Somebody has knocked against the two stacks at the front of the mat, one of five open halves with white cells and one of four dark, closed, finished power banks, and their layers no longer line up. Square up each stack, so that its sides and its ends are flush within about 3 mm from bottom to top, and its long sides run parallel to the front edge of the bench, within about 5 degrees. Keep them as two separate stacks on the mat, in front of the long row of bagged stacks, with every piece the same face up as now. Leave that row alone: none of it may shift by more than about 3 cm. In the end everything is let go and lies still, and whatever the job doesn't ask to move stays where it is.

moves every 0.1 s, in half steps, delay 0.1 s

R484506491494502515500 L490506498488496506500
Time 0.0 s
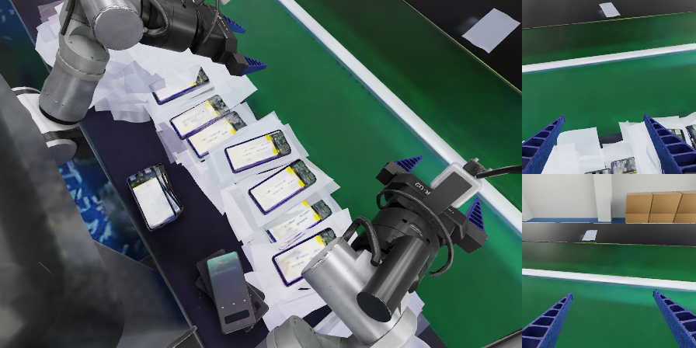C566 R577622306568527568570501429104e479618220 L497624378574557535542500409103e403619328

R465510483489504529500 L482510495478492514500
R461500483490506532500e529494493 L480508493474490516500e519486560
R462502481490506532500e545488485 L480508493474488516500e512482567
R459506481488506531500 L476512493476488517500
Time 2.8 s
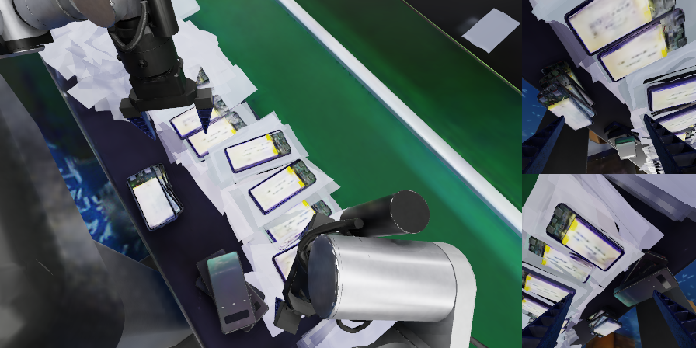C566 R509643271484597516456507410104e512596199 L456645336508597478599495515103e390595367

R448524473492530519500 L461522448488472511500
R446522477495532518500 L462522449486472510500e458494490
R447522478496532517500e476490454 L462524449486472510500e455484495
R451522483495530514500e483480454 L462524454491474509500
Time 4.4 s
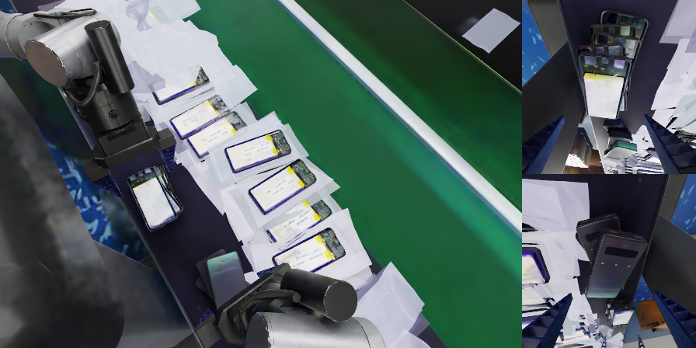C566 R487653263470593520420487442104e501592181 L440656314508593465582514556103e370594358

R496502499 L496502495
hold
hold
hold
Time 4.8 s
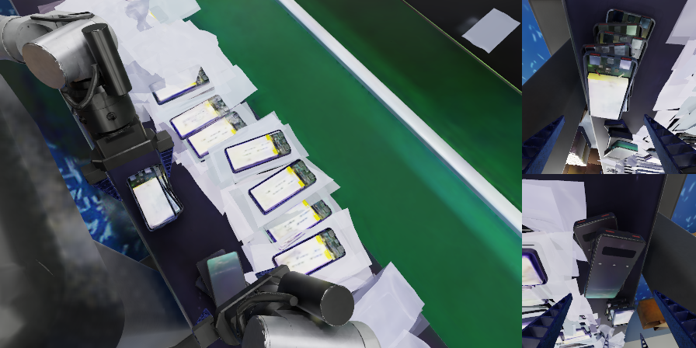C566 R487653262470593521419487443104e500593181 L439657314509593465581514557103e368594357

R488526514494500491500 L493518517509500501500
R480550525489498480500 L485540539519500501500
R476530520495494487500 L484530526513500502500
R488538506495496489500 L490538508512500504500
R501560498491498484500 L498556503519500504500
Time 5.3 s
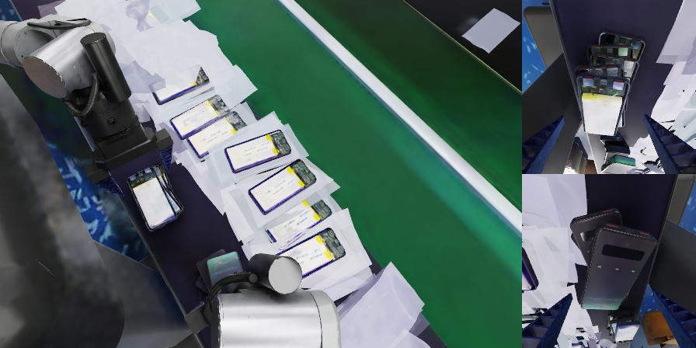C566 R484661266480597516418493443104e499598187 L438663319509596474581508558103e367594356

R495546497491498491500 L496542495512500504500
R497546498491498491500 L496544495511500505500
R504564498490500483500 L498560503518500505500
R497548498492500490500 L495544497511502505500
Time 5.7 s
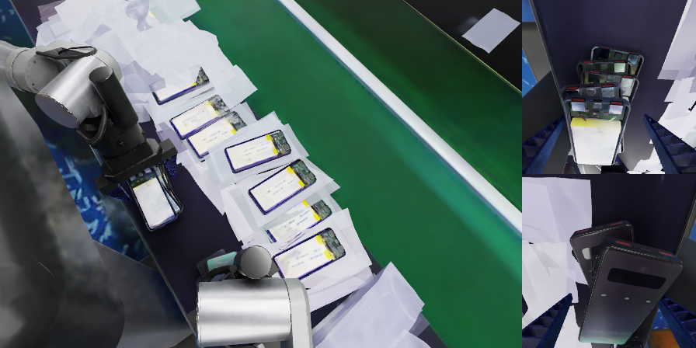C566 R485672266490599510418498442104e496602190 L438673319507599486581503559103e369599352

R508532481490498490500 L485534511513502506500
R530534467486498485500 L480538535521500508500e504514483
R526524467488500489500 L478526528515500510500
R520508475492500494500 L481508521507500507500
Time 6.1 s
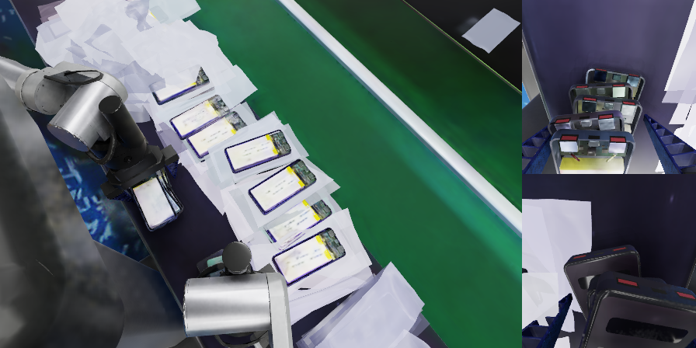C566 R488679262498600503418500442104e494604192 L435680323502600498581499558103e371602349

R510500482497500498460e513488495 L489500512503500502460
R500498490498500499460e512490494 L491498506502500501460
R496498495498498499460 L496498502500500500461
R492500494499498502478 L496500499499500502480
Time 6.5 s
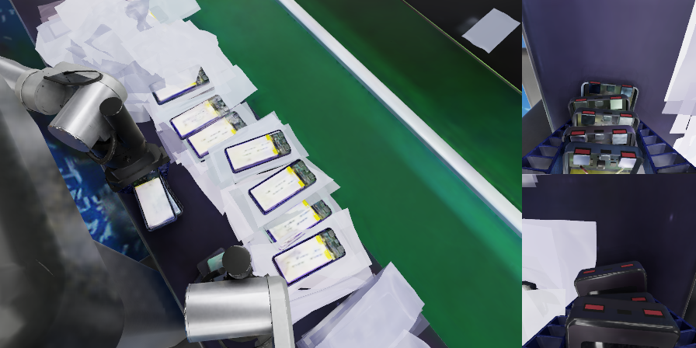C566 R490680259501600501418502443071e496603191 L434681325501600500581499558066e371602349

R492500494498498503515 L497502498499500502520
R493500495498500503515 L497502498499500502520
R495500497499500502511 L496502499502500501514
hold
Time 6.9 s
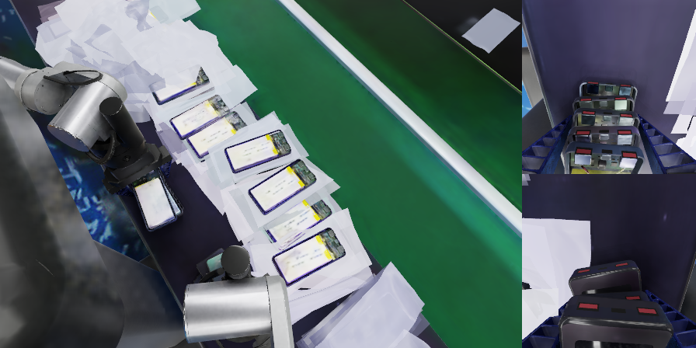C566 R489680259500600500418500442083e496603191 L433681325500600500582500558084e370602349

hold
hold
hold
R485502519500500500519 L517500475500500500513
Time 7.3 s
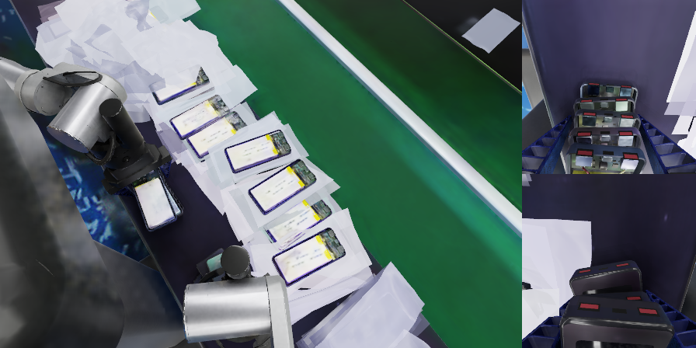C566 R489680259500600500418500442084e496603192 L433681325500600500582500558085e371603348

R470502540500500500519 L533500452500500500513
R463500552502500501511 L544500440498500499508
R467500550 L542502444
R468500546 L539502447
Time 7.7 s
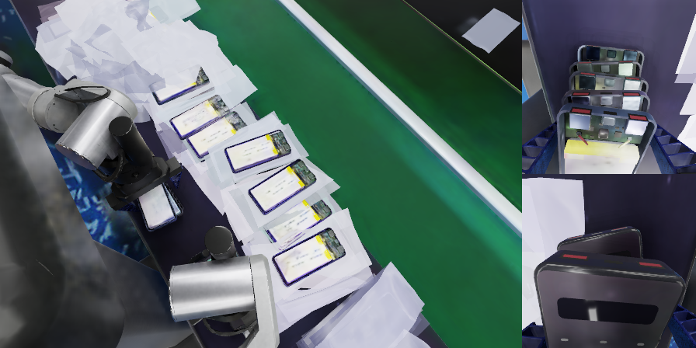C566 R483680266500600500418500443102e494608198 L439681315500600500581500558098e377609343

R477500533 L528502463
R487500522e512504528 L519502477
R496500512498500499460e521498519 L509500491502500501460e522502510
R503498507501498498460 L504496498502500501460e515496520
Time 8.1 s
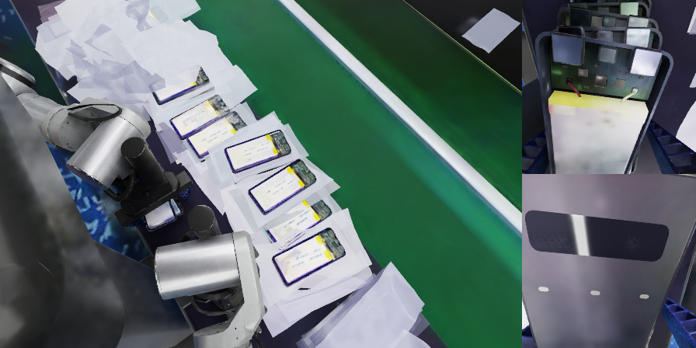C566 R478680272499600500418499443096e493611205 L445681308500600499581500559091e384614338

R510498507502500497461 L501498506503502500466
R513496506502500497478 L499500504501502498484
R513498506501500498511 L499500504501500498514
R513498506500500497511 L501500506500500500514
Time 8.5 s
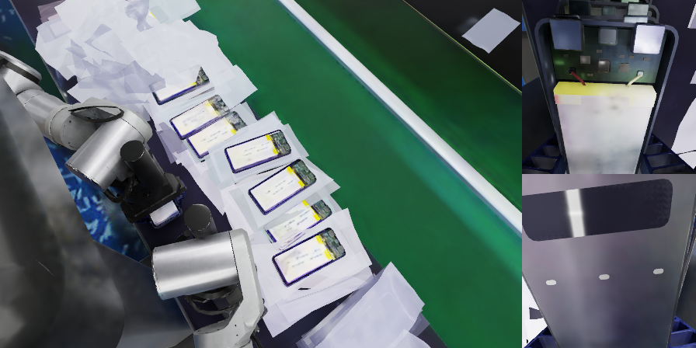C566 R477680272498600500419499442069e494610205 L445680308500600500581500558066e386613340

R509498504500500497508 L500500503500500500511
R503498502
hold
hold
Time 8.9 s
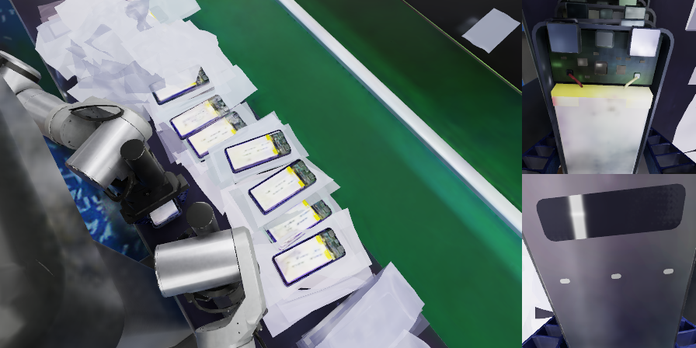C566 R479680272500600499419499442077e495611206 L445680308500600500581500558078e386613341

hold
R485498521503500500521 L485498521500500500520
R470496543503500500520 L470496543500500500520
R456498552504500505511 L461496556498500499511
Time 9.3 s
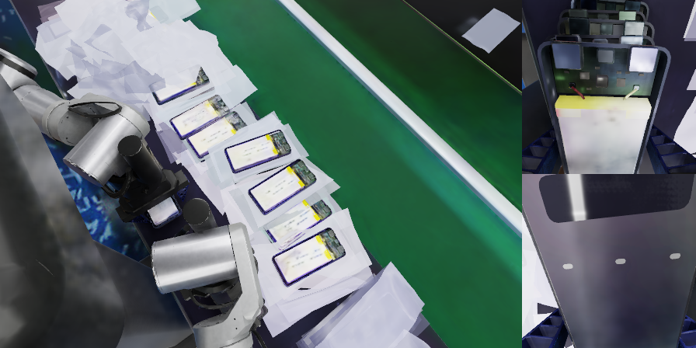C566 R476679277500600501419501442096e494612210 L442680313500600500582500558096e382610344

R456500552504500505500e494512550 L461496556495500497500
R466502542e501506540 L468498546
R459504537505498503500 L468500546495498497500
R450506533507500505500 L464500551492500494500
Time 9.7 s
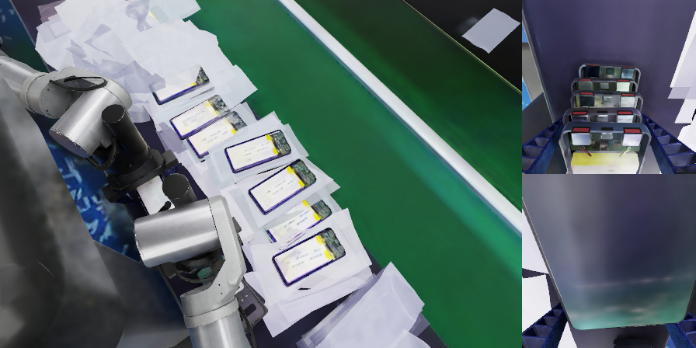C566 R469679287498600504418501442097e492614218 L435680322502600496582501558097e372600351

R453504526505500506500 L466500552496498495500
R452506523505498506500 L468502549493498495500
R450508526505500506500e490504518 L462504551492500494500
R452508520505500506500e496502517 L465506554495498497500
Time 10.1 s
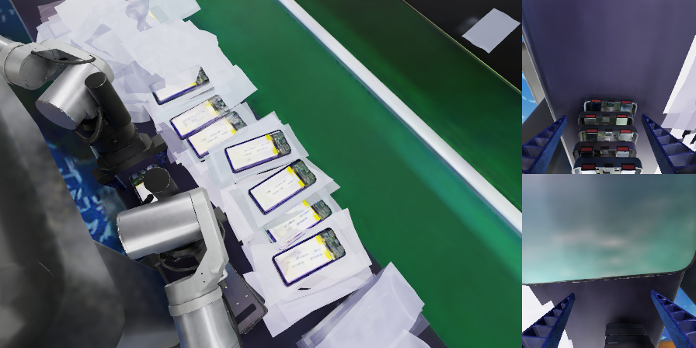C566 R458680293494599509418500443097e488616222 L427680333507599491582500557097e363588357

R471506514505498503500 L475506532495498497500
R478506511505498503500 L484506526495498497500
R485504507502500504460 L488504514497498500460
R494504498499500502460 L497502508500500500460e495500494
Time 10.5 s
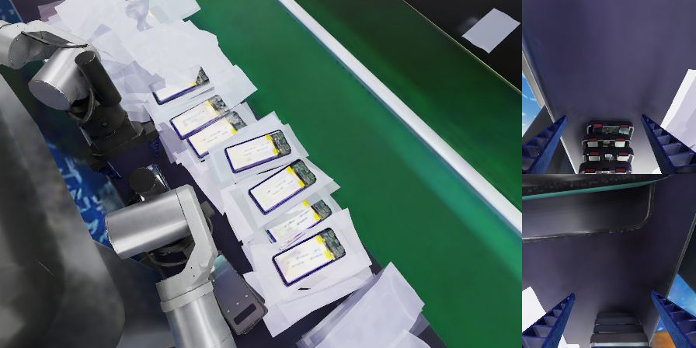C566 R455680296492599513419501442091e488616223 L424681337509599487581500558091e359581360

R497502498499500502460 L500500500500500500460e494504491
R497502498500500500473 L500500500500498500474
R497502498500500500486 L500500500500500500486
R495502497
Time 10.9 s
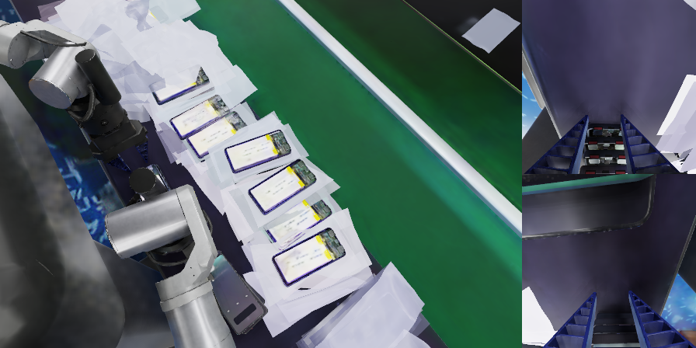C566 R454681296492599513418501442039e488616223 L423681338508599488581500558039e359581359

hold
hold
hold
R494500508 L507500493
R489500516 L513500485
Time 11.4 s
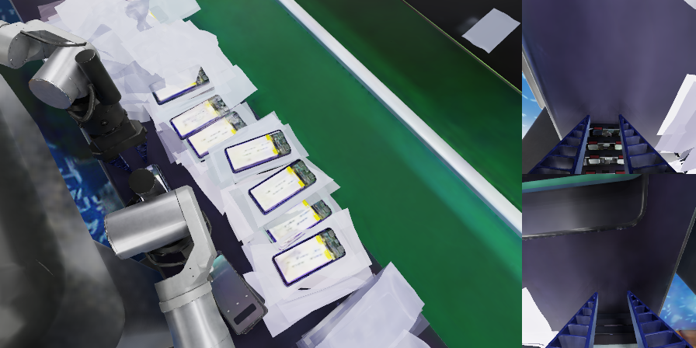C566 R454681296491599513418500442039e487616224 L424681338508599488582500558039e359581359

R488500521e508498527 L515498479
R490500518e511496530 L513498478
R492498519 L511498481
R490496518 L511498484
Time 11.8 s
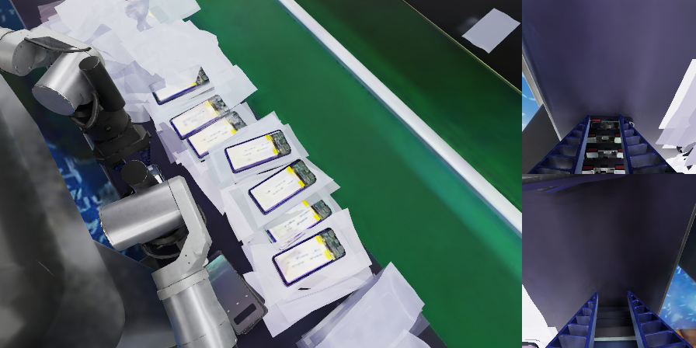C566 R451681299491599513418500442039e487616228 L426681335508599488581500558039e360585358

R496498509 L511496484
R496496509 L513494482
R495496511e517492521 L511496484
R494496513e522490525 L513496482
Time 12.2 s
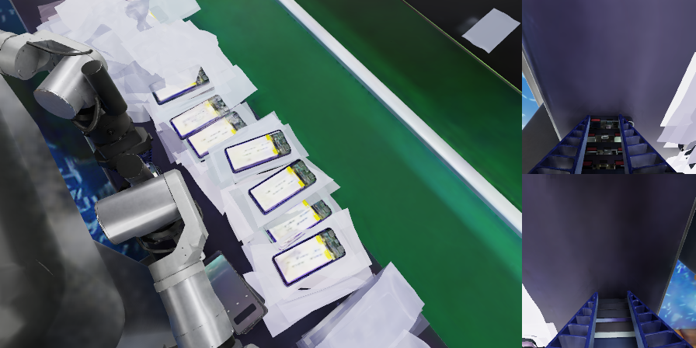C566 R449680301491599512418500442039e487616231 L427681333507599489582501558039e361587357

R496496512 L513494482
R495496514 L514494480
R491494516 L515494479
R495496511 L511496484
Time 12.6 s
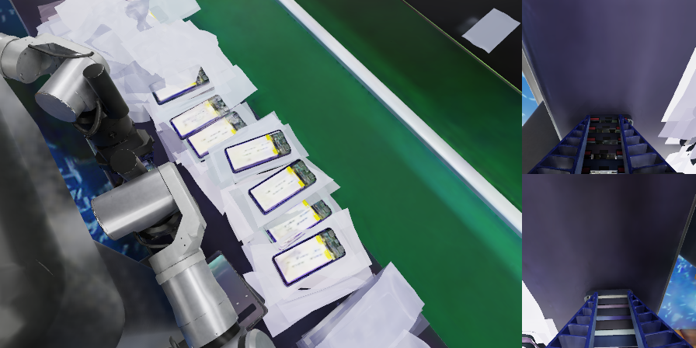C566 R449680303492599512418500442039e489615234 L428681332507599489582501558039e362588356

R494494508e515492513 L511494484
R494494508e516492511 L511494484
R495494511 L511494484
R495494511 L510496485
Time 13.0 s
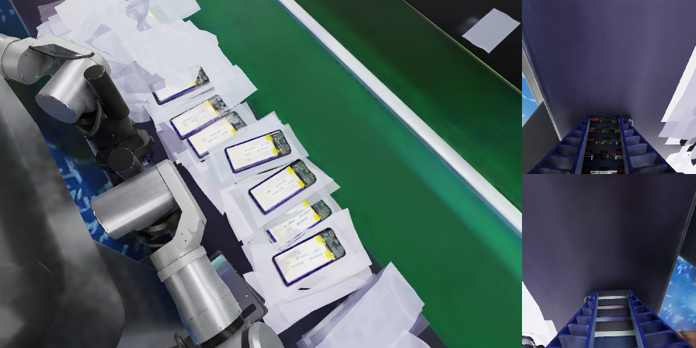C566 R449680303492599511418500442038e491614236 L428681332507599490582501558039e362589356

R495494511 L510496485
R493494510 L510494485
R493494510 L510494485
R495494511 L511496484
R495494511 L511496484
R493494510 L510494485
R493494510 L510494485
R493494510 L510494485
R495494511 L510494485
R498498506 L508498489
R499502502 L505502493
R506502492 L497500500
R511500484 L489498512
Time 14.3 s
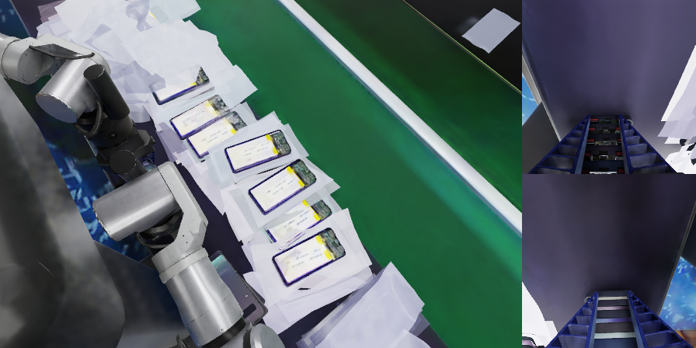C566 R449681303492599512418500442038e491614235 L428681332508599488582500558039e362588356

R509500487500500500540e519494491 L490498510498498499540
R502498497500500500540e513494502 L494500508500498500540
R502498504500498500532 L496502502500500500532
R502500501500500500512 L498502503502500501512
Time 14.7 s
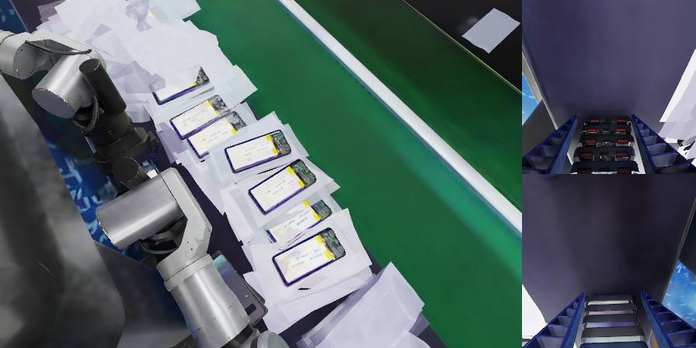C566 R450681301491599512418500442075e494613233 L428681333509599487581500558076e360586357

R504500501 L496502502
hold
hold
hold
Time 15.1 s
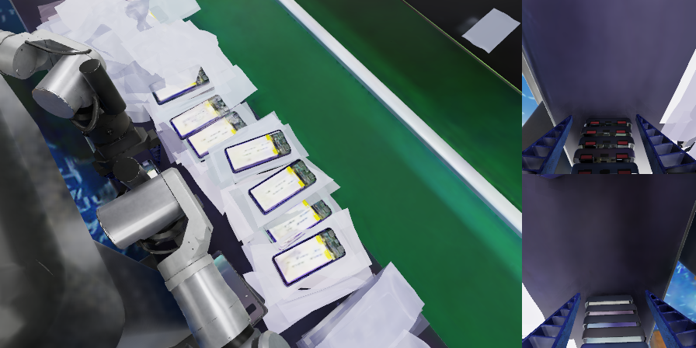C566 R450681301491599512418500442083e493613235 L427681333509599488581500558083e361587356

R485498521 L515498479
R470498543498500499500 L529498459
R476500537 L530496460
R490504518 L518500478
R498504506500500500467 L507500490500502500467
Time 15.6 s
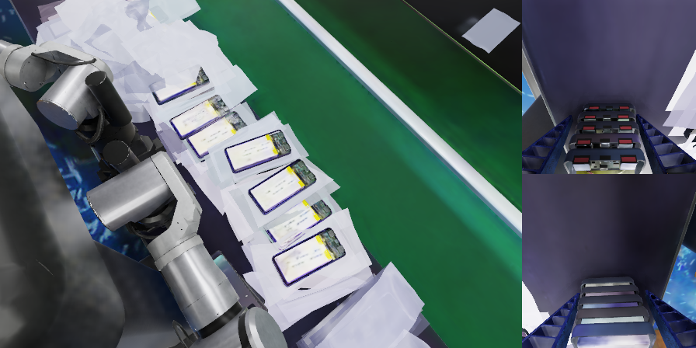C566 R446680307491599512418500442083e490614240 L431681327509599488581500558083e363592355

R498500503500500500467e507496507 L502500497500500500467
R500500500500500500480e508496506 L500500500500500500480
R501500498500500500487 L500500497500500500487
R501500498500500500487 L500500497500500500487
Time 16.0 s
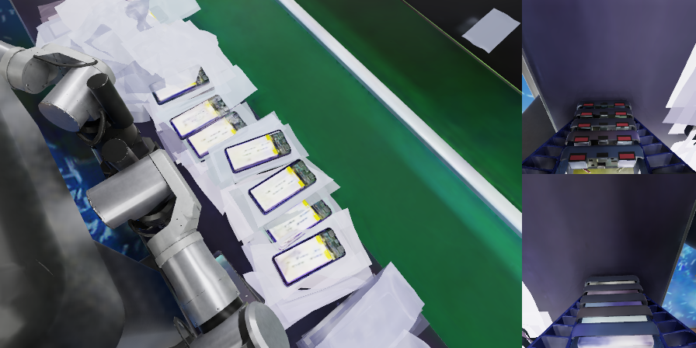C566 R445680308491599512418500442064e490613241 L432681327509599488581500558064e364593354

R501500498500500500487 L500500497500500500487
R500500500500500500515 L498500499500500500515
R500500500500500500515 L498500499500500500515
R500500500500500500511 L500500500500500500511
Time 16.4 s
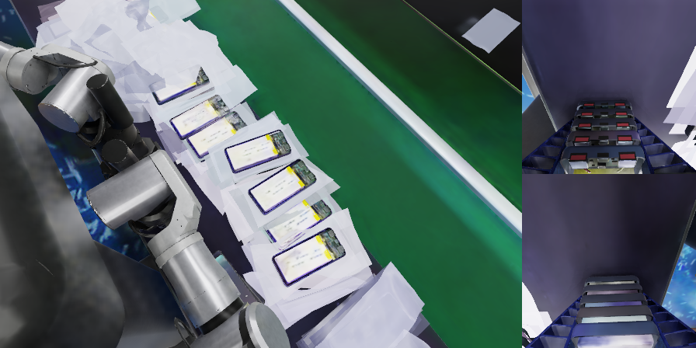C566 R445680307491599512418500442071e491613241 L432681326509599488581500558071e364593354

hold
hold
hold
hold
R517498475498500499524 L519496477502500501524
